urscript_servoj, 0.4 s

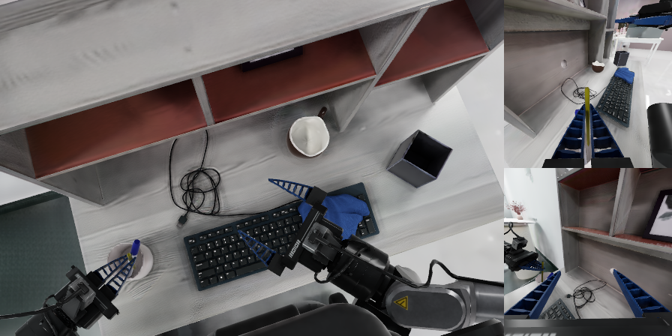R joints 5 -68 53 -141 84 29 15, 287 -60 298, 75 65 -9, 66 -75 9, 100. L joints 17 39 4 -95 -57 -64 13, 282 214 169, 48 -84 -25, -87 -50 0, 7. Camera 200 -18 1065, 21 -7 -98, -30 -95 0
servoj([0.0933, -1.1833, 0.9167, -2.4675, 1.4728, 0.5057, 0.2535]) # right
rq_move(1) # right
servoj([0.3016, 0.6851, 0.0762, -1.6643, -0.9927, -1.1226, 0.2341]) # left
rq_move(237) # left

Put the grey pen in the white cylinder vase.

rq_move(0) # right
servoj([0.2561, 0.6433, 0.0459, -1.5445, -1.0001, -1.1543, 0.3147]) # left
rq_move(255) # left
